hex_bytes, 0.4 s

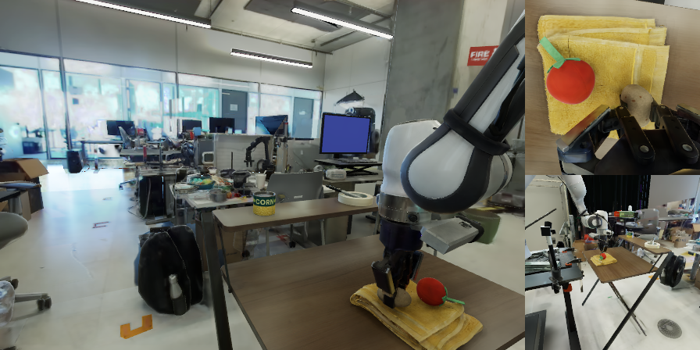R 276 324 462, 2 100 -2, -83 0 -55, 30. Camera 367, 1 18 98, 100 -4 0

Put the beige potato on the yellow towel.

7FF8007F580980B7F65F9
